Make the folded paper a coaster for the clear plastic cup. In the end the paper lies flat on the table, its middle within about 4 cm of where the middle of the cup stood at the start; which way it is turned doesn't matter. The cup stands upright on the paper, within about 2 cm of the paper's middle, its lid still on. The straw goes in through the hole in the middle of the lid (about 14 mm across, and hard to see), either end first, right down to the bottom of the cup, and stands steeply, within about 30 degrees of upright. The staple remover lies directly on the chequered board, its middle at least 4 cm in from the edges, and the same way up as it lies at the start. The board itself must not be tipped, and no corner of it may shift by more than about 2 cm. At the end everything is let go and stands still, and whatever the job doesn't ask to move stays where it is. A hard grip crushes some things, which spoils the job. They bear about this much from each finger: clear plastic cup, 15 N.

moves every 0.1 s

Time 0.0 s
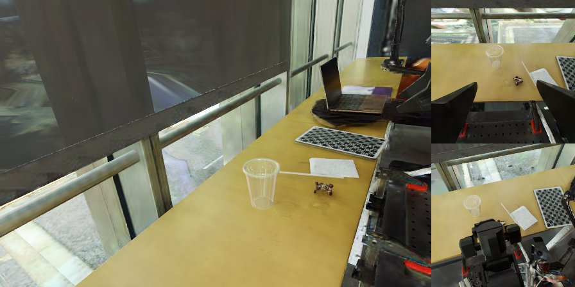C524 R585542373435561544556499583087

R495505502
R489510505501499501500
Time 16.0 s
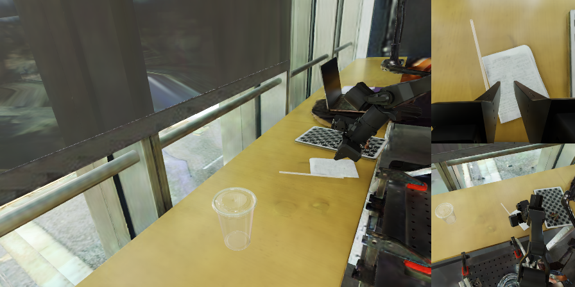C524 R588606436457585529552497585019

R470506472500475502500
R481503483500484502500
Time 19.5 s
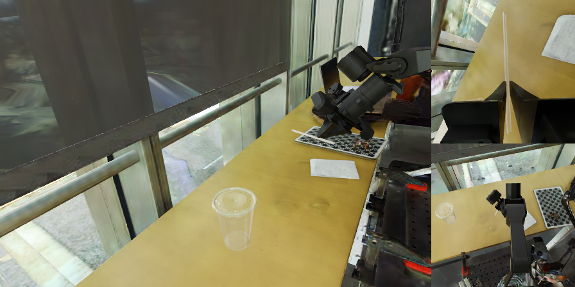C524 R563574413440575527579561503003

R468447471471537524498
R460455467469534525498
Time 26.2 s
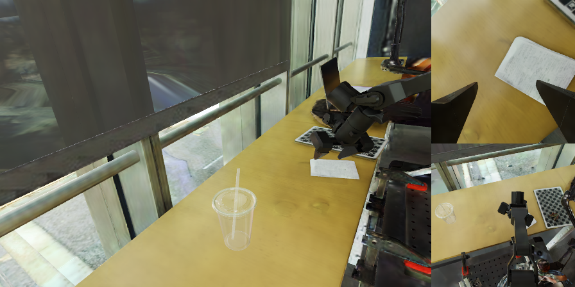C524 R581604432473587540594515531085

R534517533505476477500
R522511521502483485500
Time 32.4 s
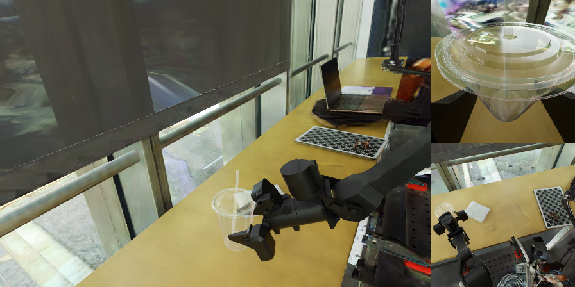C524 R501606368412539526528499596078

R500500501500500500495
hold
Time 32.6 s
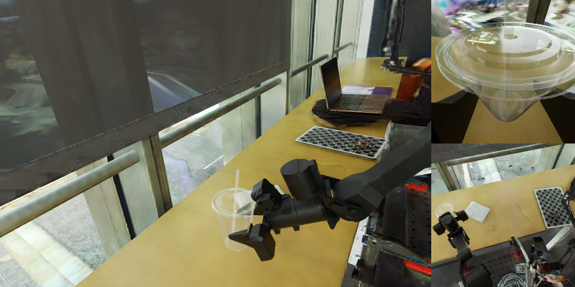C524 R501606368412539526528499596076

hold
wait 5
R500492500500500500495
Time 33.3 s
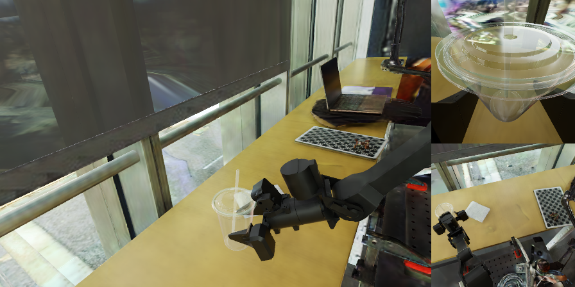C524 R501606368412540526528499596076

R501485502501500500495
R509486514500503500495
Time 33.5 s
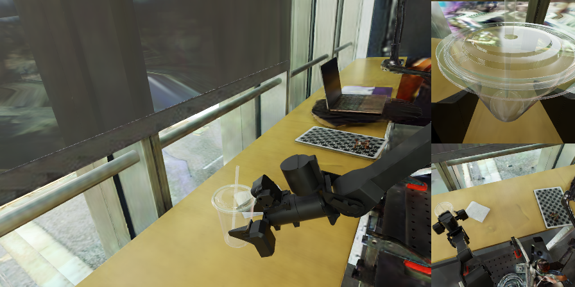C524 R502603369412539527529499596075

R516490526500506501508
R523497538500508500500
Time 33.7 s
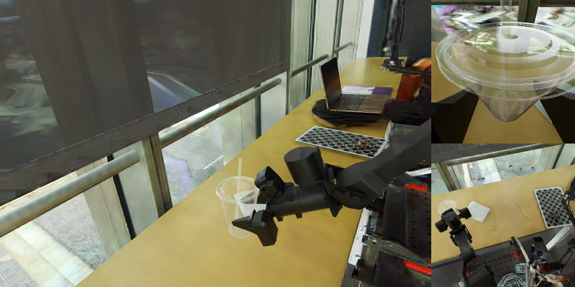C524 R505602375413539530533499595075

R526500544500509500500
R528500546500509500500
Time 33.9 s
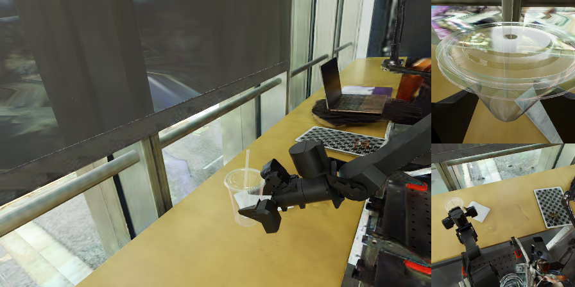C524 R510601384415539536539499592075

R528501546500509500500
R527501544500509500500
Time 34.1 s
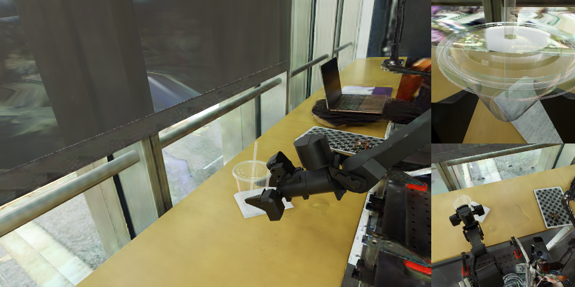C524 R516602394418539542545499589075

R526500542500509500500
R518503530500506500500
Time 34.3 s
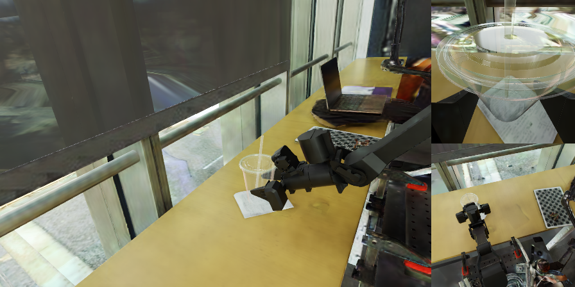C524 R520602402420539546550499587075

R510506517500504500500
R504510506
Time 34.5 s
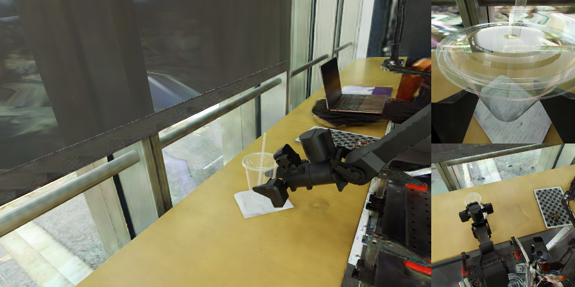C524 R522603405421539548552499586075

R501511501
R501507501500500500514
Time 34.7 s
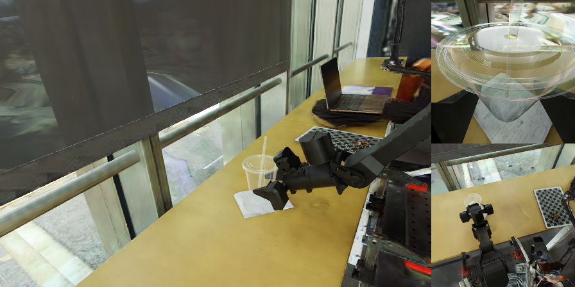C524 R522605405421539548552499586077

R500503500500500500511
R501500500500500500507
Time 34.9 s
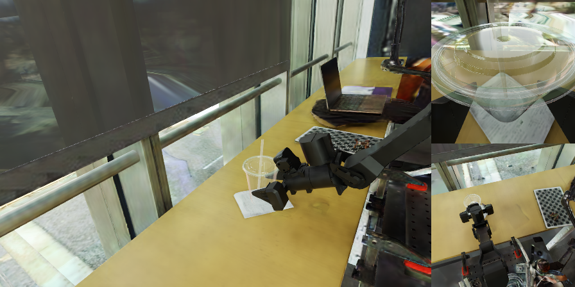C524 R522605405421539548552499586087

hold
hold
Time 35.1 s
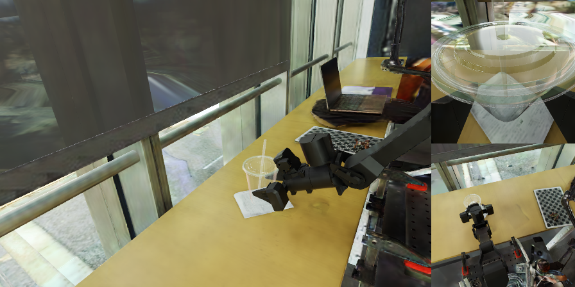C524 R522605405421539548552499586085

hold
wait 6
R505498497
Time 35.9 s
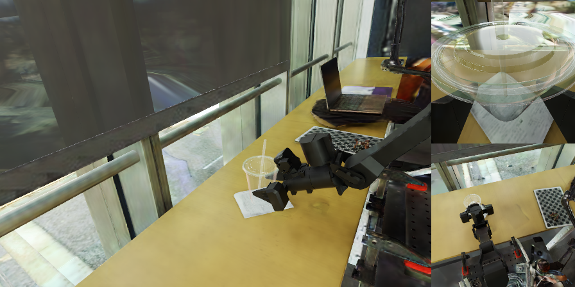C524 R522605405421539548552499586085

R510497493
R517492489
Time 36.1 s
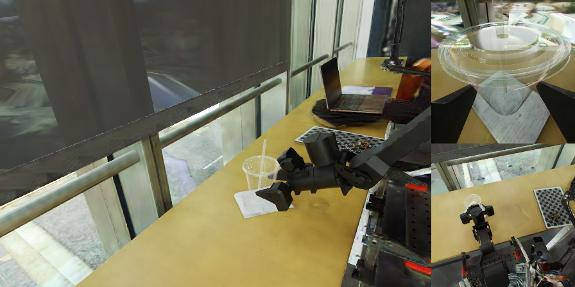C524 R525604403421539548552499586085

R521486486
R526474483
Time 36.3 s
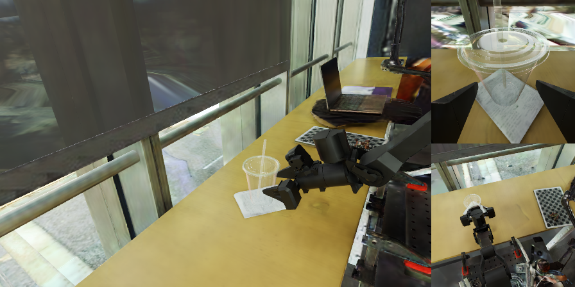C524 R529600400421539548552499586085

R528463482
R528460483
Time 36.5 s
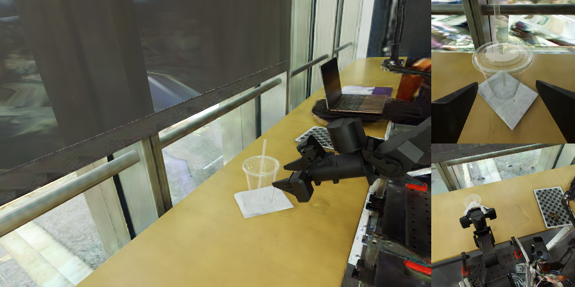C524 R535592397421539548552499586085

R526462483
R519474488
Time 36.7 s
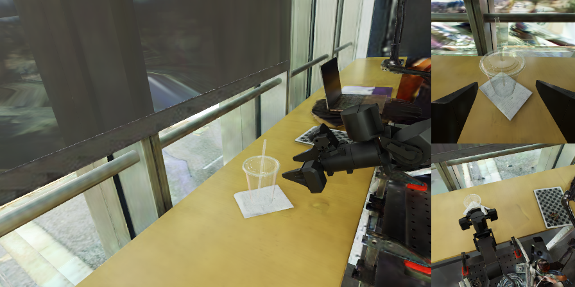C524 R540585394421538548552499586085

R512483493
R505493497
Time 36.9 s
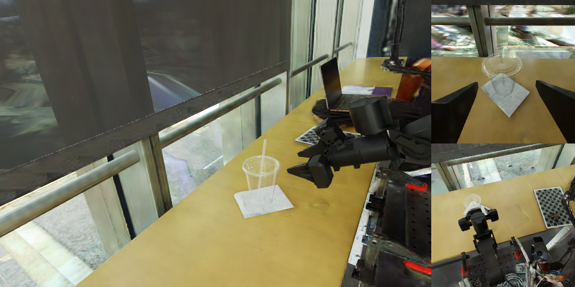C524 R542582393421538548552499585085

R501497498
hold
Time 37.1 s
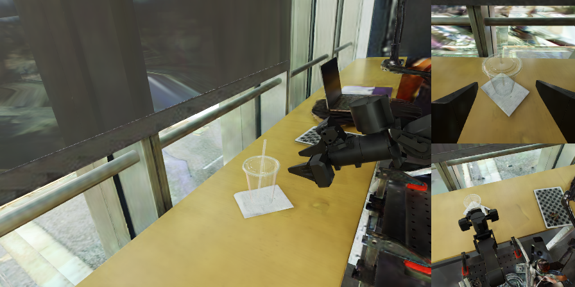C524 R542582393421539548552499585085

hold
hold
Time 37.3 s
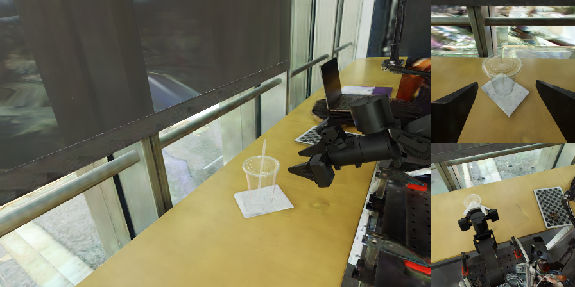C524 R542582393421538548552499585085

hold
hold
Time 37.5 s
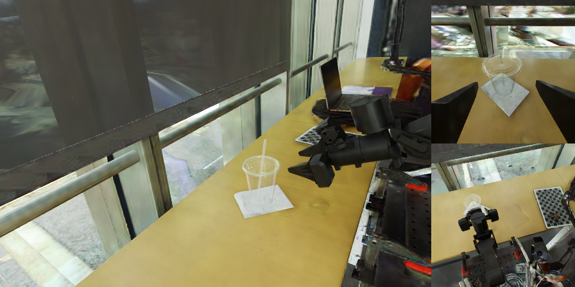C524 R542582393421538548552499586085

hold
hold
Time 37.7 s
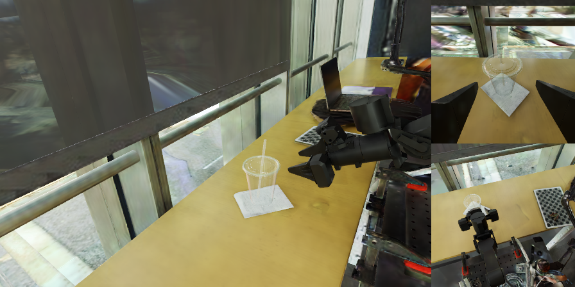C524 R542582393421538548552499586085

hold
hold
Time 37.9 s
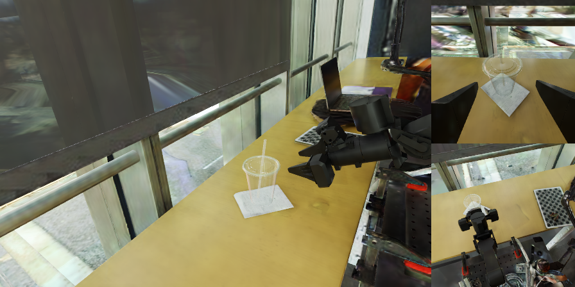C524 R542582393421538548552499586085

hold
hold
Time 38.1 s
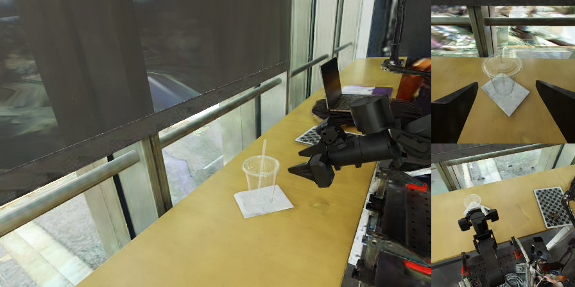C524 R542582393421539548552499586085

done
